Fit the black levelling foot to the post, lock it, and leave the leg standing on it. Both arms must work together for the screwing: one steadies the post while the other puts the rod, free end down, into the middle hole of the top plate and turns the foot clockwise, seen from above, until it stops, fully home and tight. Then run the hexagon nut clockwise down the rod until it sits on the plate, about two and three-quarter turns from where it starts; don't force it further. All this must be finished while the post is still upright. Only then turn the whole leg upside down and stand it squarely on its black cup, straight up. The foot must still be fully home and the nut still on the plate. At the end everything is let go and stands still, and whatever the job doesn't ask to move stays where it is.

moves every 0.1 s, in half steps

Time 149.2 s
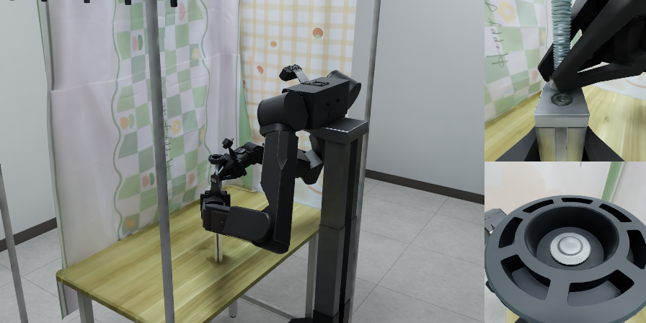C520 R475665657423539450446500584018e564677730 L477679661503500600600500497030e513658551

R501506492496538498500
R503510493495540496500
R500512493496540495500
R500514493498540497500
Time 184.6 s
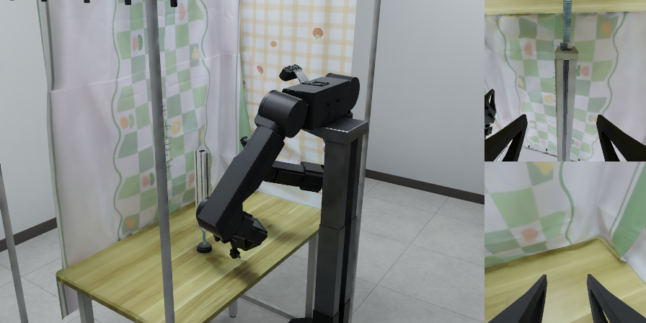C520 R493682742446534577582500557043e587686714 L476707660436499577423500436075e475658578

hold
hold
hold
hold
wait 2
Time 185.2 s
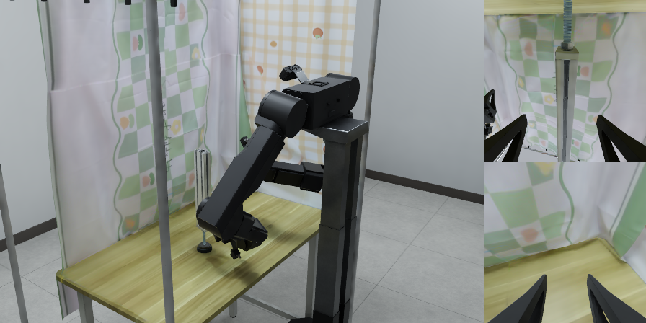C520 R493682742446534577582500557043e587686714 L477707659436499577423501436075e475658577

hold
hold
hold
hold
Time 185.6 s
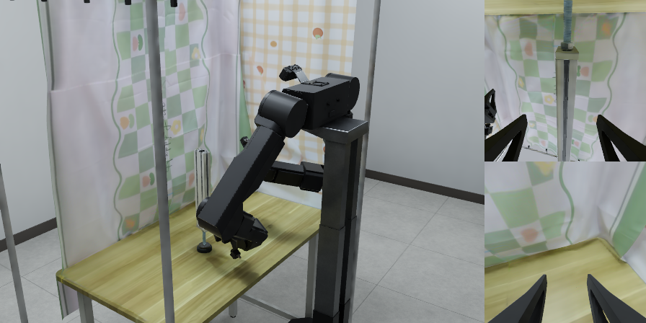C520 R493682742446534577582500557043e587686714 L477707659436499577423501436075e476658577

hold
hold
hold
hold
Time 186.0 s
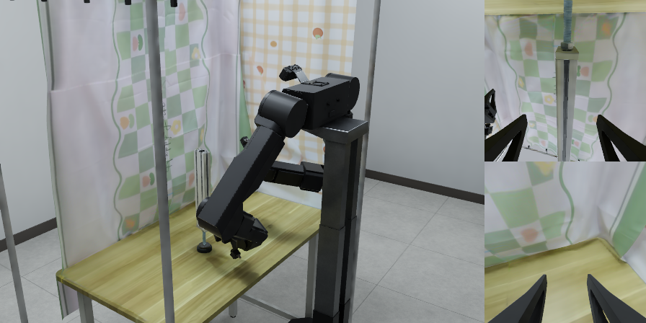C520 R493682742446534577582500557043e587686714 L477707659436499577423501436075e476658577

done
